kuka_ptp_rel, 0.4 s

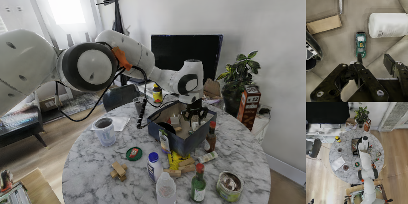R joints -4 64 -12 -59 10 127 127, 772 -159 95, 4 -6 -100, 63 -78 7, 46. Camera 158 -406 587, 66 58 -47, 62 -78 -8

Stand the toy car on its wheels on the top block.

PTP_REL {A1 0.43, A2 -2.38, A3 -0.15, A4 -4.62, A5 0.40, A6 1.81, A7 -0.97}
GRIP(45.4)
